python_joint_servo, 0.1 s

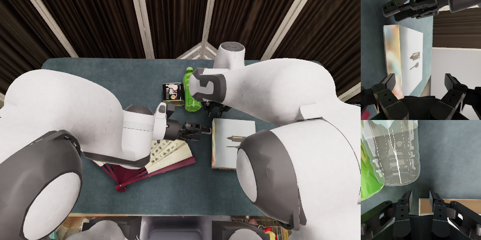R joints 20 28 -9 -120 10 133 -40, 510 -134 37, -24 1 -97, -1 -100 -1, 32. L joints -7 18 -12 -144 -102 119 27, 386 -81 112, 3 -94 -34, 1 -34 94, 84. Camera 147 -4 846, 37 1 -93, 6 -100 1
right.servo_j([0.357, 0.482, -0.152, -2.087, 0.173, 2.317, -0.697])
right.gripper.move(0.032)
left.servo_j([-0.122, 0.306, -0.216, -2.519, -1.782, 2.069, 0.469])
left.gripper.move(0.084)

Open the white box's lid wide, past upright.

right.servo_j([0.363, 0.507, -0.147, -2.057, 0.174, 2.312, -0.679])
left.servo_j([-0.123, 0.298, -0.219, -2.523, -1.782, 2.074, 0.463])
